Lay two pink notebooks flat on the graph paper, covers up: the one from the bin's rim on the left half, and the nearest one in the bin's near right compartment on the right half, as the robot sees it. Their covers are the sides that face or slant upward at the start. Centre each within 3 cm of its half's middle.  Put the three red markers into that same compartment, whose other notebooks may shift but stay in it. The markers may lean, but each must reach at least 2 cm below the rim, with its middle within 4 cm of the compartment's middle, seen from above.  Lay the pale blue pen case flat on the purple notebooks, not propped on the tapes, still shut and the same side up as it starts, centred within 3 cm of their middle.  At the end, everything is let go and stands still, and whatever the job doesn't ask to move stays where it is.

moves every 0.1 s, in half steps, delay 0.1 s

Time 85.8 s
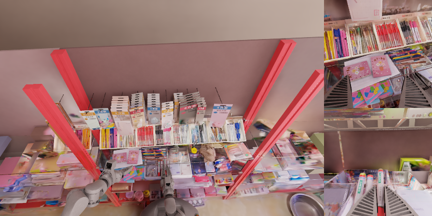C547 R497840411487519597599503513015e547778267 L430768379514565574598500481118e382719243

R500478490502500500510
R503460480
R501458470
R504466468e517500447
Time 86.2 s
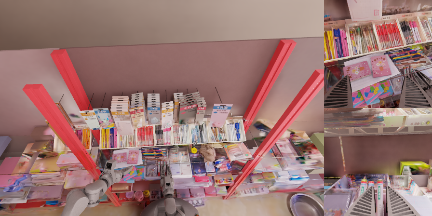C547 R497834409487517598599504513024e549778264 L430768379514565574598500481118e382719243

R501482478e504498466
R506500490
R504502498
R506500500
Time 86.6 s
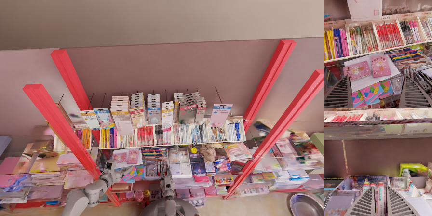C547 R496830406486518597599504513024e551778258 L430768379514565574598500481118e382719243

R506500500
R504502500
hold
hold
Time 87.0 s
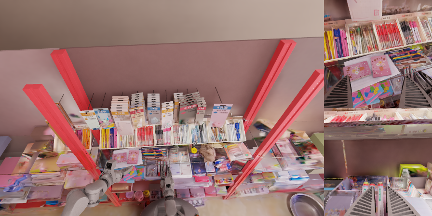C547 R497830406486518597599503513024e551778258 L430768379514565574598500481118e382719243

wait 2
R511490475496498500513
R523478449494498500513
R518488457494498500508
R520492455492498500522
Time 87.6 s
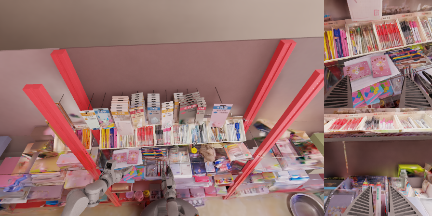C547 R499827401485519597599503514035e556778251 L430768379514565574598500481118e382719243

R529480447492498500522
R533478436490498500513
R522490453492498500500
R524486455492498500525
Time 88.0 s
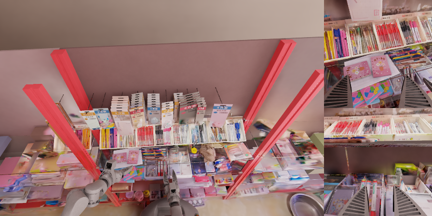C547 R504823391484524596599503516055e563776241 L430768379514565574598500481118e382719243

R534476452492496500525
R539472444490496500514
R547470440490496500526e551464434
R555462437488494499525e555456433
